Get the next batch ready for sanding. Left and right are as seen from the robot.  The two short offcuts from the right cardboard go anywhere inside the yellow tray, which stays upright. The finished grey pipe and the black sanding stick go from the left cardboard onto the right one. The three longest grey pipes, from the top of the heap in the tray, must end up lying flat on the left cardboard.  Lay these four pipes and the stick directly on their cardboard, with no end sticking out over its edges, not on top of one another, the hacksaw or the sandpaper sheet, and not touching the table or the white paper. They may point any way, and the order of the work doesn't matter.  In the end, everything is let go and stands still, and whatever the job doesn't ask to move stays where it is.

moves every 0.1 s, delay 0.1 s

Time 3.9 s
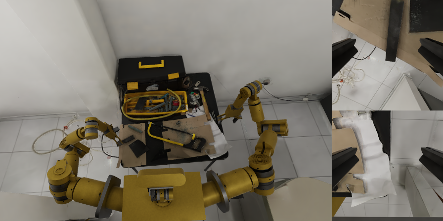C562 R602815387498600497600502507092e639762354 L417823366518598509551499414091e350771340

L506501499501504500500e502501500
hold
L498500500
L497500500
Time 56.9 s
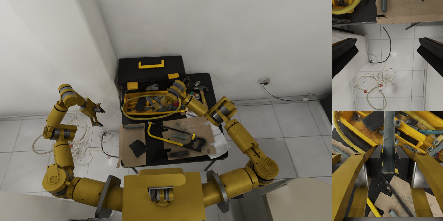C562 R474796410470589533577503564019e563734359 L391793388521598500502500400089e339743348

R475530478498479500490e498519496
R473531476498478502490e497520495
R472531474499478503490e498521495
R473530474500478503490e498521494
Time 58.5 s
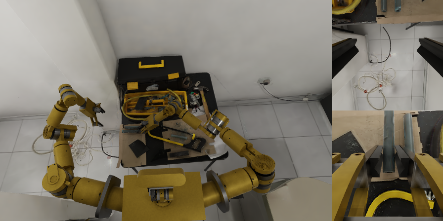C562 R444828380439579498497500600019e561758351 L391793388521598500502500400089e339743348

hold
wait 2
R499504499
R498508498
R498509497
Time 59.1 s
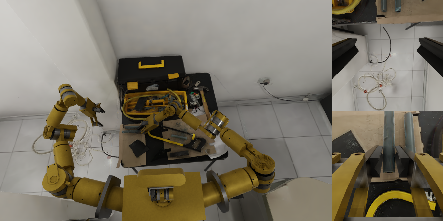C562 R443829380439579498497501600019e561759350 L391793388521598500502500400089e339743348

R498509497
R498509498
R498510498
R499508498
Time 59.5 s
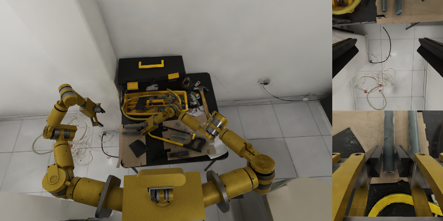C562 R442833379439579498497501600019e560760349 L391793388521598500502500400089e339743348

R500507498
R500504499
R500503500
R500501500500500500521
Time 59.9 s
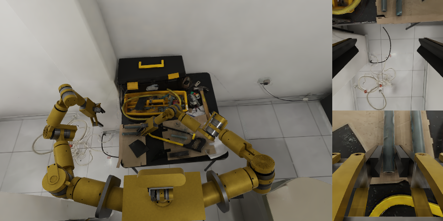C562 R442835379439579497497501600019e560761348 L391793388521598500502500400089e339743348

R500501500500500500521
R500500500500500500517
hold
hold
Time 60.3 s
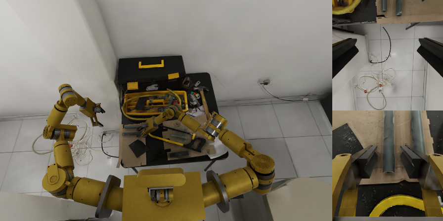C562 R442835379439579497497501600038e561761349 L391793388521598500502500400089e339743348

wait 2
R506482501
R512463501500501499500
R524461509499506495493
R533468513498511492493
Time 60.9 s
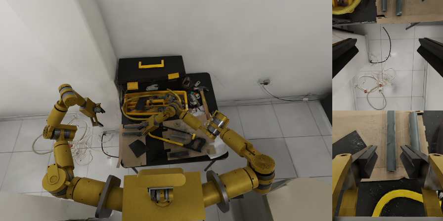C562 R447824378442581497501504600037e564758352 L391793388521598500502500400089e339743348

R537470514498511492488
R537471513497511492492
R522482509499507495495
R505492505e503491505
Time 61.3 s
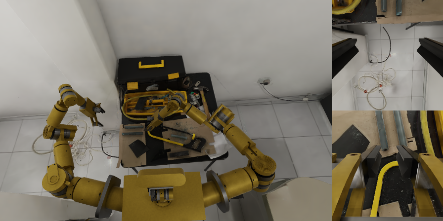C562 R460813383450587503516506599024e567752357 L391793388521598500502500400089e339743348

hold
hold
hold
hold
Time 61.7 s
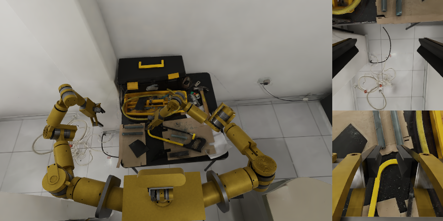C562 R460814383451587503515505599024e568749358 L391793388521598500502500400089e339743348

R511505506498503497500e501497501
R542517519494513489500e502490504
R577524530491525480500e504483507
R601521533489532474500e504477508
R606510526489534474500e504474508
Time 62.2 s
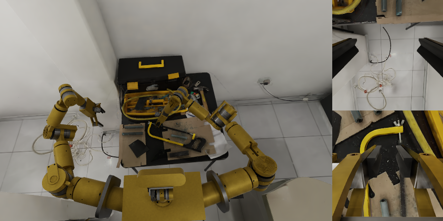C562 R490823394478598503548508587024e569745360 L391793388521598500502500400089e339743348

R591500514491531479500e505478507
R559496507495520487500e505486505
R523497503499508495500e503494502
R504498502
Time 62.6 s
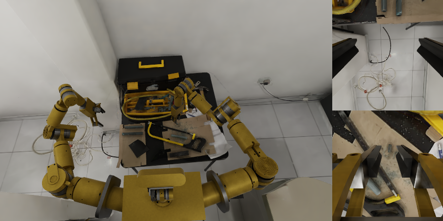C562 R515823398500600499574501567024e571738362 L391793388521598500502500400089e339743348

hold
hold
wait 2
R501506499500501500500
R501511498500502500500
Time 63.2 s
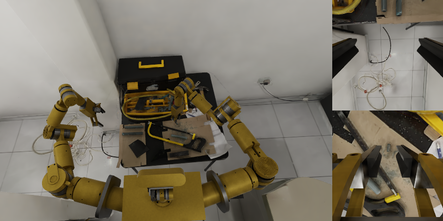C562 R515823399500600500574500567024e571739362 L391793388521598500502500400089e339743348

R502513498499503500500
R501513498499503500500
R501513498
R501514498500501500500
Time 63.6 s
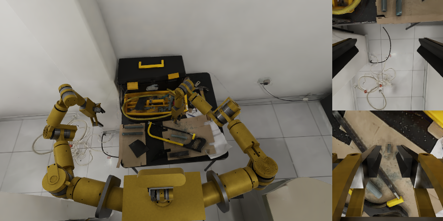C562 R516828398500600499577501564024e572741362 L391793388521598500502500400089e339743348

R501514499
R501514499
R500514499
R500513499
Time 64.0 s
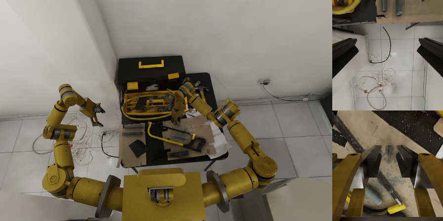C562 R516834398499600499577501564024e572744362 L391793388521598500502500400089e339743348

R500510499
R501507500
R500503500500500500476
R500501499500500500476
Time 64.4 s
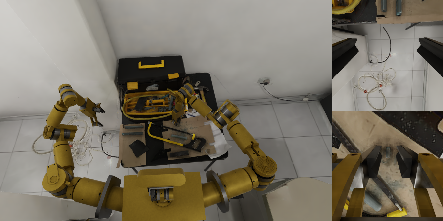C562 R516836398500600499578501563014e572746361 L391793388521598500502500400089e339743348

R500500500500500500487
hold
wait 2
R498481501501501500496
R496462503501502501496
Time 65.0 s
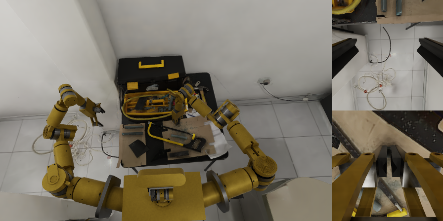C562 R517835398501600499578500563005e572744362 L391793388521598500502500400089e339743348

R487456512504506505496
R481459517506510507496
R480461518506511507496
R479461518506511508496
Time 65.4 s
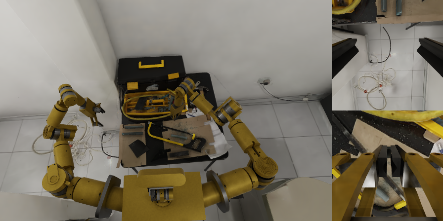C562 R510818403493600506585503553005e573739363 L391793388521598500502500400089e339743348

R487477511503506505496
R497493504
hold
hold
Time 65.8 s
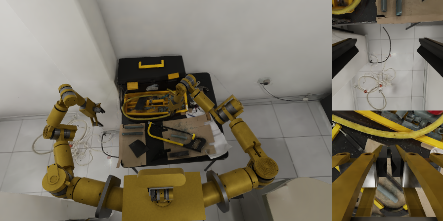C562 R507812406488599509588506547005e573736364 L391793388521598500502500400089e339743348

hold
R497502503501502500496e499502499
R488506512504507502496e496506498
R476511521507513506496e493511496
R467514527509517508496e491515494
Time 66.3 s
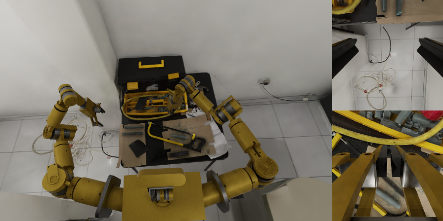C562 R501814412486598516592507538005e571738362 L391793388521598500502500400089e339743348

R462514529510518510496e488517492
R457511528510518513496e488519491
R458508524509517514496e489519491
R461504518508515513496e490516491
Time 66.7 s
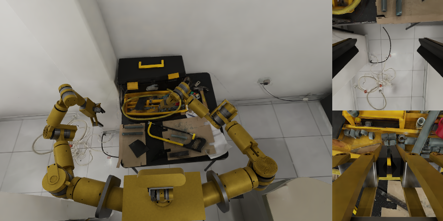C562 R484818425476590536597521512005e567744359 L391793388521598500502500400089e339743348

R468502513506510511496e492512492
R480501506503505507496e495508495
R493501501501502503496e498504498
hold
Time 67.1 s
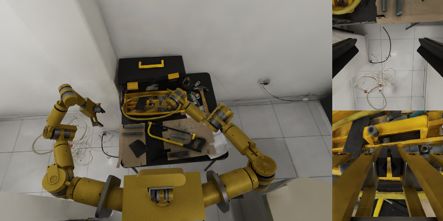C562 R475818428470585544595532504005e564748357 L391793388521598500502500400089e339743348

hold
hold
hold
R499505501
R498510503
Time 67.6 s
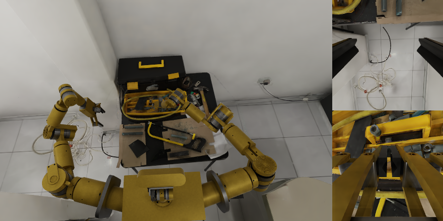C562 R475818428469584544594533504005e564749356 L391793388521598500502500400089e339743348

R499513502
R498513502
R498513502
R498513502
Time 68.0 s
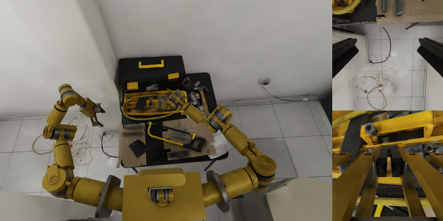C562 R474824430470584544595532503005e563750356 L391793388521598500502500400089e339743348

R498513502
R498513502
R498513502
R498513502
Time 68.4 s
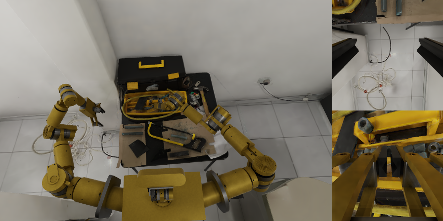C562 R474829431469584544595532503005e561750354 L391793388521598500502500400089e339743348

R497513502
R497512501
R498507500499500500515
R500502500499500500515
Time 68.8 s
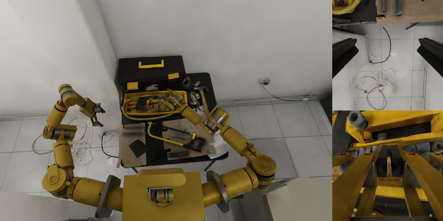C562 R473834432470585544595532503006e559750353 L391793388521598500502500400089e339743348

R500500500500500500512
hold
hold
hold
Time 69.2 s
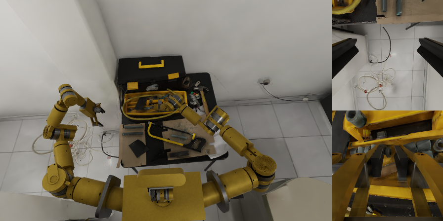C562 R473834432469585544595532503018e559750353 L391793388521598500502500400089e339743348

hold
R502484496
R505468492
R513463495502501497505
R521466497503503495505
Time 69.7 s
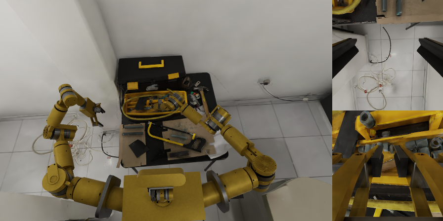C562 R475824428471585543595531503019e562749355 L391793388521598500502500400089e339743348

R525470498503505493511
R530474500504506490509
R516484500503503495507
R502493500
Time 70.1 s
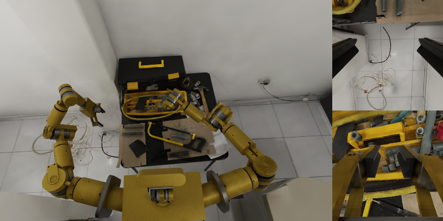C562 R485813428483585550598521498029e563745357 L391793388521598500502500400089e339743348

hold
hold
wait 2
R517507495501504492500e492497496
R550511488504513480500e480495490
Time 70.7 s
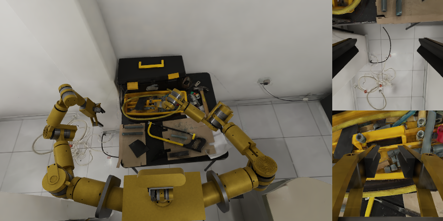C562 R490815429489586551598516494029e562745356 L391793388521598500502500400089e339743348

R552503488507514479500e479496488
R521497493505505490500e489498493
R501498497
hold
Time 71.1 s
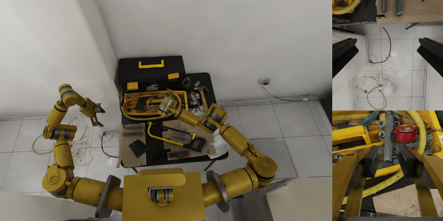C562 R502816425510582556599499484029e557744353 L391793388521598500502500400089e339743348

hold
hold
R500505502500501500500
R501510503500502500500
R501512502500503500500
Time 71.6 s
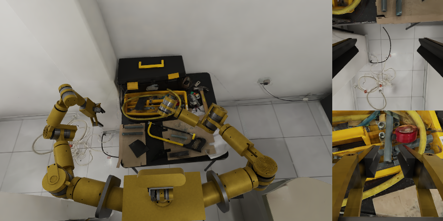C562 R503818426511582556598499482029e557744353 L391793388521598500502500400089e339743348

R500512502
R500512502499502500500
R500512503499503500500
R499511502
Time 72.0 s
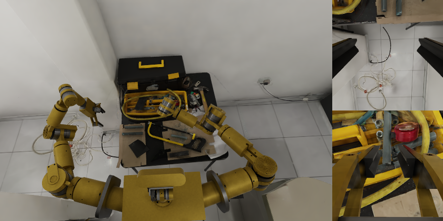C562 R503823428514582555598499478029e554744351 L391793388521598500502500400089e339743348

R499511501
R500512502
R501513502
R501512502
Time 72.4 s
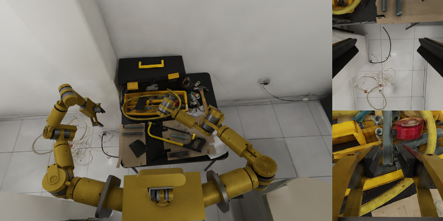C562 R503827429514582556597499478029e552744350 L391793388521598500502500400089e339743348

R501512502
R501509502
R500506501
R500503500500500500480
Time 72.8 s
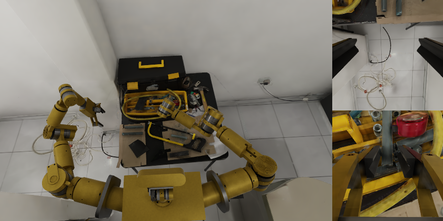C562 R504831430514582556597499477029e552745349 L391793388521598500502500400089e339743348

R500501499500500500480
R500500500500500500487
R500500500500500500492
R500500500500500500492
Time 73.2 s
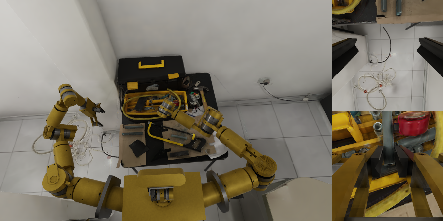C562 R503831430513582555597499478018e552745349 L391793388521598500502500400089e339743348

R499500500500500500492
R498478496
R497455492
R491447488501493501490
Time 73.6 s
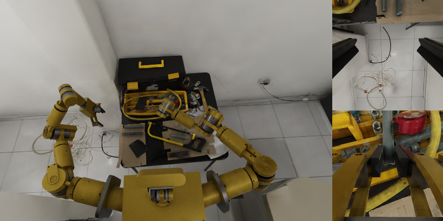C562 R502823427514583554597499477018e554744351 L391793388521598500502500400089e339743348

R487450482501486500490
R488454480501483500490
R486454478501483501490
R486453478501483500490
